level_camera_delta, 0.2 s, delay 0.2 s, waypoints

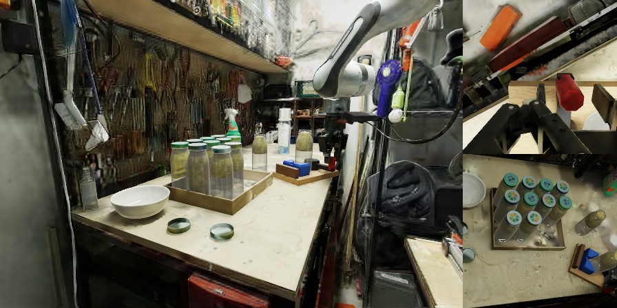R 365 187 819, 0 100 0, -85 0 -53, 53. Camera 262, 0 19 98, 100 1 0

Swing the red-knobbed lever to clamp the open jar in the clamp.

R500500500500501500457
